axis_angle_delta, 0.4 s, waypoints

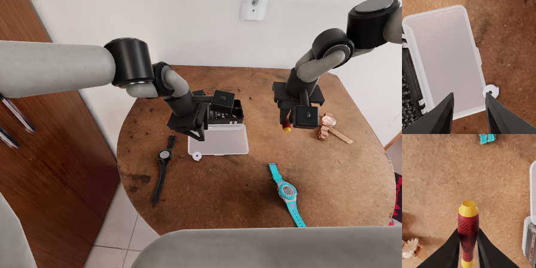R 439 -161 87, 1 -1 -100, 16 99 0, 18. L 408 57 80, 2 -39 -92, -96 25 -13, 33. Base. Camera 66 58 443, 68 0 -73, -1 -100 -2

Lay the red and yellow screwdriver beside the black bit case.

right position: 4.6 3.1 0.1; rotation: 0.13 0.06 0.99 3.5; gripper: 1.1
left position: -1.9 1.9 -1.7; rotation: -0.69 0.22 0.69 6.0; gripper: 3.4
base: 0.0 0.0 0.1
